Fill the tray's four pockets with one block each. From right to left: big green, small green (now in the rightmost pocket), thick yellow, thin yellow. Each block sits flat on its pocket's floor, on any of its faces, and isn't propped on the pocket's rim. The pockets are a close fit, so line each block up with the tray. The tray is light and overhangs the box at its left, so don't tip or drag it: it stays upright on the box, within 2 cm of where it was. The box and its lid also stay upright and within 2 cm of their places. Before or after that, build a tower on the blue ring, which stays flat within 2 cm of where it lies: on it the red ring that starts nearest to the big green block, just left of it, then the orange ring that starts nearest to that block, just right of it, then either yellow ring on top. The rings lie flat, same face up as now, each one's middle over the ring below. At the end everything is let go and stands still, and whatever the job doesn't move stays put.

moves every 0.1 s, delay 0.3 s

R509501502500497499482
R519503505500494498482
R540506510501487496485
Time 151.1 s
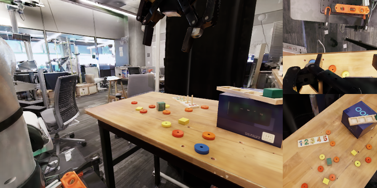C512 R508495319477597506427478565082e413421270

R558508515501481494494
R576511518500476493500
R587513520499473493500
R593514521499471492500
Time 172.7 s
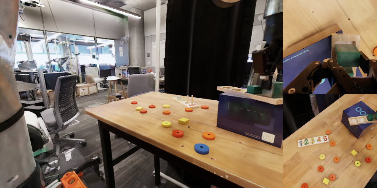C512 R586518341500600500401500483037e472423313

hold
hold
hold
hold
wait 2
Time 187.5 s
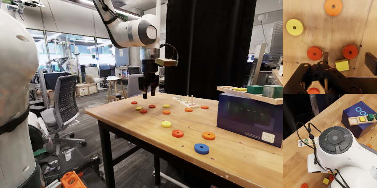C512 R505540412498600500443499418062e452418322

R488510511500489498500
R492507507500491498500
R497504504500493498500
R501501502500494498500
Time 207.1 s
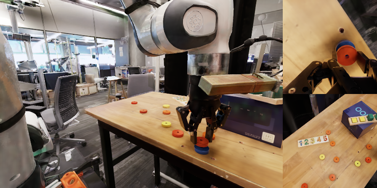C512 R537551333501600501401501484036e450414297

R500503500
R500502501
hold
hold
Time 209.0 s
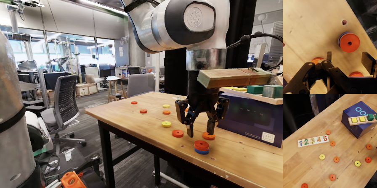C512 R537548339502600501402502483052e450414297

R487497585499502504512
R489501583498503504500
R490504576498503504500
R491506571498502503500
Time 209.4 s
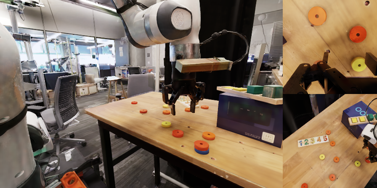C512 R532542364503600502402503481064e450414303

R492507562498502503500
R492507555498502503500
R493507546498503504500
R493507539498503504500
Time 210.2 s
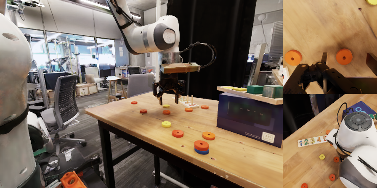C512 R528546399503600502402503482066e457420322

R494498505498502503500
R493497504498502503500
R493497503498502503500
R493498503498502503500
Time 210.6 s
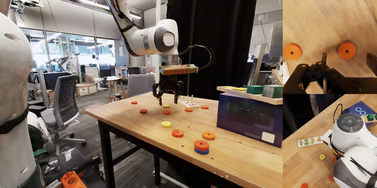C512 R528547403503600501402503482066e459421325

R494498503499501503500
R496499503
R498500502
hold
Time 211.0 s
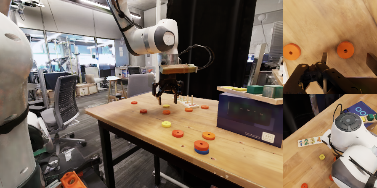C512 R527547403501600500402501483066e459421325

hold
hold
hold
hold
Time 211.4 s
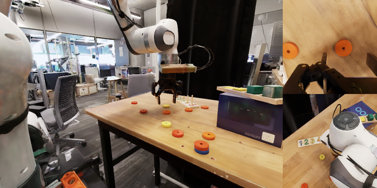C512 R526546404500600500401500483066e459421326

hold
R500506499
R500512499
R501512499
R501514500
R502514501
R503513502
R503513502
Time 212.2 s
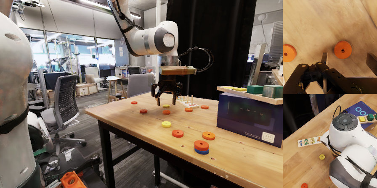C512 R525549403499600499401498484066e460422327

R503511502
R503511502
R503511502
R503508501502499498500
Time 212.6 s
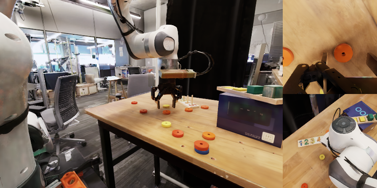C512 R525552403498600498401498484066e461423328

R503506501502499498500
R503503501502499498500
R503502501502499498500
R503502501502499498500
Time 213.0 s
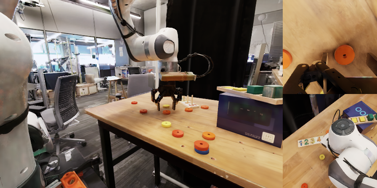C512 R525554403498600498401498484066e461424329

R503502501502499498500
R502502500
R500502499
R499502498501500500460
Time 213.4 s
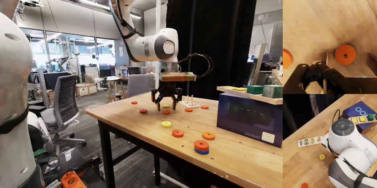C512 R526555404499600498401499484066e462424330

R499501498501500500460
R500500499500500500460
R500499499500500500460
R500499500500500500460
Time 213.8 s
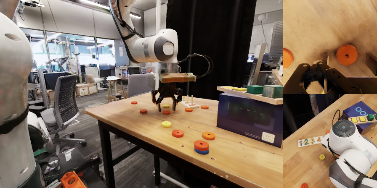C512 R526555404500600500401500483054e462424330

R500499500500500500463
R500499500500500500465
R500499500500500500465
R500491496500500500465
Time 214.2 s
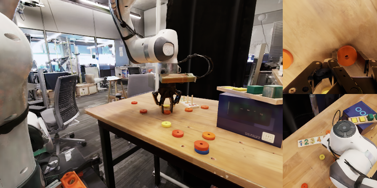C512 R526556404500600500401500483035e462424329

R501483492
R503477471
R505473450
R506474427
R506476412
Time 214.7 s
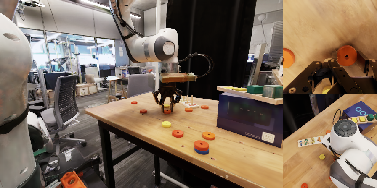C512 R527554404500600501401501483035e461423328

R504479405
R502483404
R500486408
R500489412
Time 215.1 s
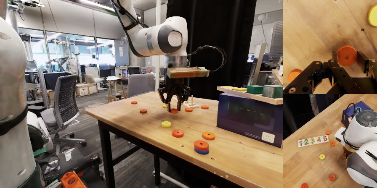C512 R532549386501600501401501484035e458419318

R500493420
R501495427500499499490
R501498438
R501501446
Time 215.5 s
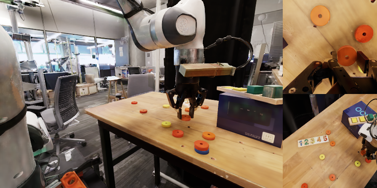C512 R535546359500600501401500484035e453415305

R502504457
R502506465
R502507476
R502507484
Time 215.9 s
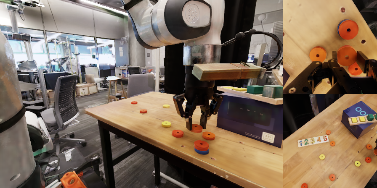C512 R536546340500600501401500484035e449414297

R502504490
R502502494
R503501495
R503500495
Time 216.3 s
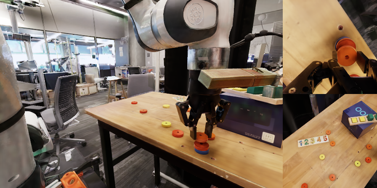C512 R536549334500600501401500484035e448414296

R503500495
R503500495
R502502496
R500503498499500501490
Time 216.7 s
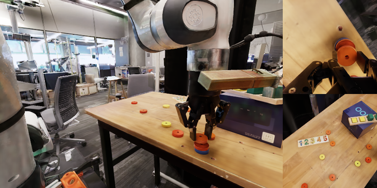C512 R536549333500600502401501484035e448414295

R498505499
R498506500
R498505501
R499504501
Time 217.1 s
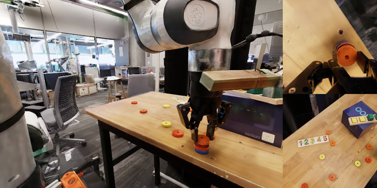C512 R536549332501600501401501484035e448414295

R500503502
R501503502
R501502502
R501502502
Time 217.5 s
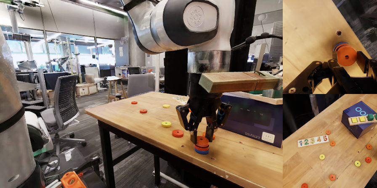C512 R536550331500600501401500484035e449414295

R501501502
R501501502
hold
hold
hold
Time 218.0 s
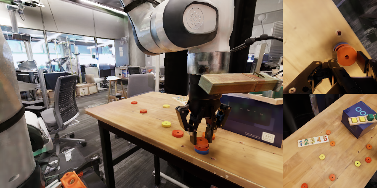C512 R536551332500600500401500483035e449414296

hold
R501498500499500501516
R501497500500500501516
R500497500500500501516
R498498500500500501511
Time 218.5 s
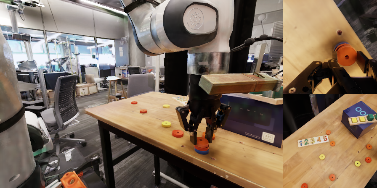C512 R536551332500600500401500483035e449414296

R497488502
R497479505
R495474528
R491472550
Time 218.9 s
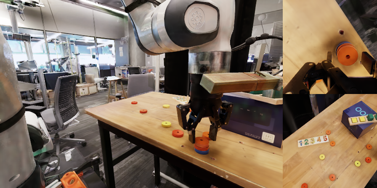C512 R537550332501600500401501483051e450414296

R488477573
R486483587
R487490591499502502515
R490497591498502503514
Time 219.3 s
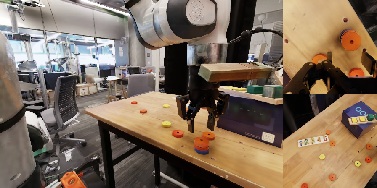C512 R537545341501600501402502482051e449414297

R492502591497503503513
R494505591497503503500
R495507590497503503500
R496508590498503503500
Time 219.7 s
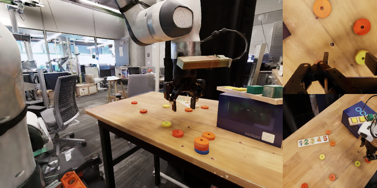C512 R534541368503600502402503481064e451415305

R496509584498503503500
R497509578498503503500
R497510568497503504500
R497509560497503504500
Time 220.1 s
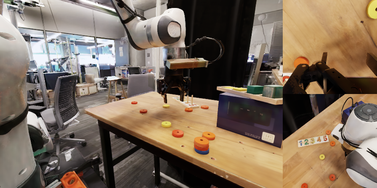C512 R531542396503600502402503481066e457419319

R498509549498503503500
R498508541498502503500
R497506530498502503500
R497504521498503503500
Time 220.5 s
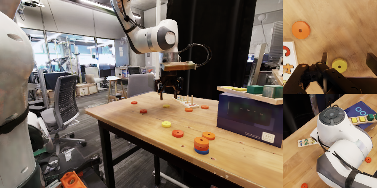C512 R530544417502600501402503481066e462425332

R497501512498503503500
R496500505499503503500
R495498501499503503500
R494498499499502503500
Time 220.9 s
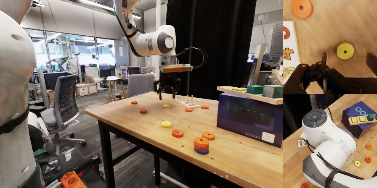C512 R531547426502600501402503481066e464430338

R494498499499502503500
R494498498499502503500
R495498499499502503500
R497498499
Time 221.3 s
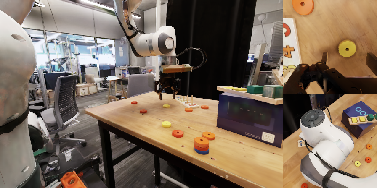C512 R531547427502600501402502481066e465431339

hold
hold
hold
hold
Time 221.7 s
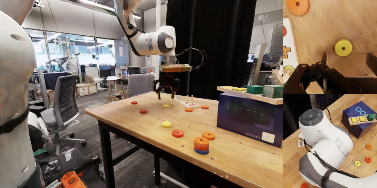C512 R529547427500600500401500483066e465431339

hold
hold
hold
hold
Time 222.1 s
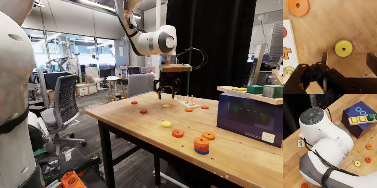C512 R530547427499600500401499483066e465431339

hold
R500507499
R500513499
R500513499
R501515500
R502514501
R502513502
R503513503
R503511503
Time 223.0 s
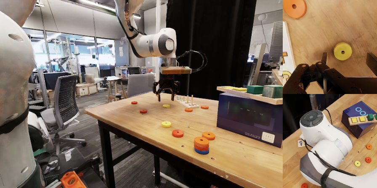C512 R529550426498600498401498483066e466432340

R503511503
R503511503
R503509503
R503506503
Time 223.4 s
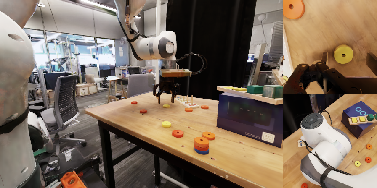C512 R529553426498600498401498484066e466433341

R502504503
R502503503
R502502503502500498500
R503502503
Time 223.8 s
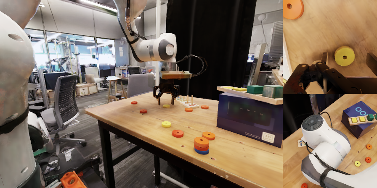C512 R529555426498600498401498484066e467434342

R502503501
R501503500
R500502499500500499460
R499501499500500500460
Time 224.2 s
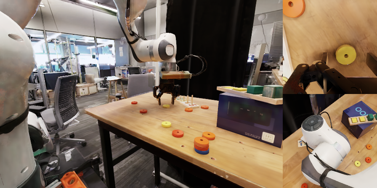C512 R529555427499600499401499484066e467434342

R500500499500500500460
R500500499500500500460
R500499499500500500460
R500499499500500500463
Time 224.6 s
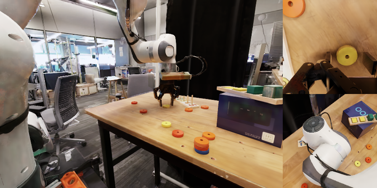C512 R530556427500600500401500484050e467434342

R500499499500500500464
R500499499500500500464
R500492495500500500464
R500484491
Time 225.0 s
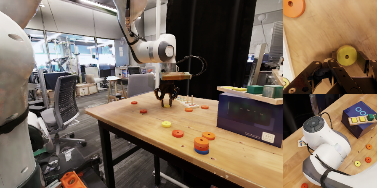C512 R530556427500600500401500484036e467434342

R501477471
R501472452
R502471430
R502471416
R500474409
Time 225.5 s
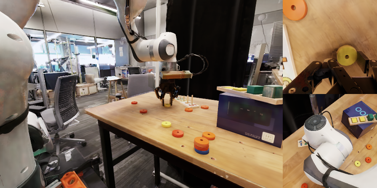C512 R531553425500600500401500485036e466432340

R499477407500497499490
R498480407500497498490
R497482408500497498490
R497484409501497498490
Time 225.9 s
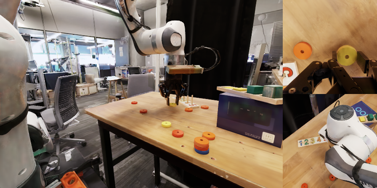C512 R533547403499600500401499486036e463424327

R498485410501497498490
R499488413501497498490
R499490416501497498490
R499493425501497498490
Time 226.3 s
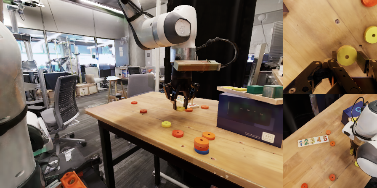C512 R535543376499600499401499486036e456417313

R500495432501497498490
R500499442501497498490
R501501450501497498490
R501505460500497498490
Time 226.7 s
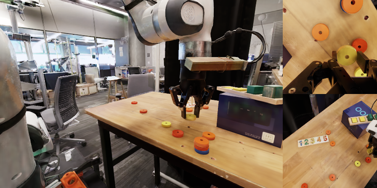C512 R536542352499600500401499486036e450414301

R502507468500497498490
R502507478500497498490
R503506485500497498490
R503502491
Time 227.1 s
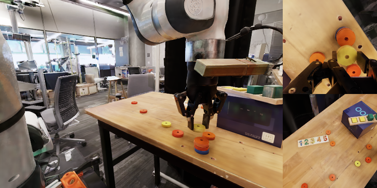C512 R536544337500600500401500486036e447414295

R504500494
R505498495
R505497495
R505497495
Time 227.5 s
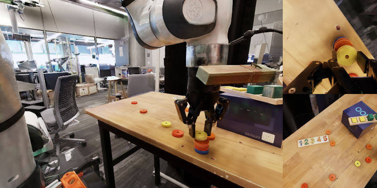C512 R535547333500600501401500485036e447414294

R505497495
R503499496499499500490
R501500497
R500502498
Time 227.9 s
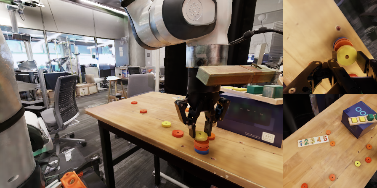C512 R536547333501600501401501484036e447414294

R499504499499499502490
R499504499
R499504499
R499503500
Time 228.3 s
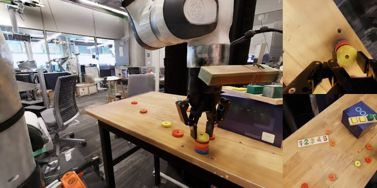C512 R536547332501600500401501484036e447414294

R499502500
hold
hold
hold
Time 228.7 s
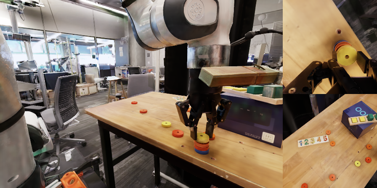C512 R536548332500600500401500483036e447414294

hold
R501499502
R501499502
hold
